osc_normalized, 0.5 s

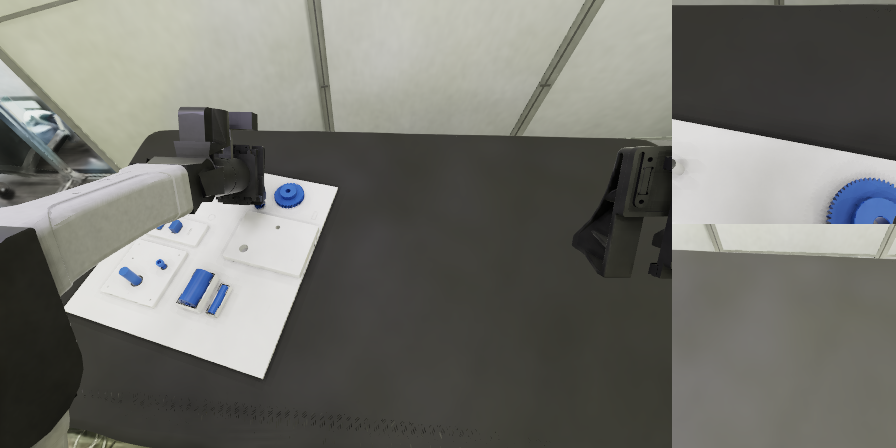R 338 -246 238, 76 1 -65, 2 -100 0, 73. L 564 217 39, 71 -5 -70, -6 -100 0, 36. Camera 161 7 526, 57 8 -82, 4 -100 -6

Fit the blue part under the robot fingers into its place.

[0.000, 0.000, 0.000, 0.000, 0.000, 0.000, -0.99, -0.005, 0.004, -0.003, 0.000, 0.000, 0.000, 0.05]
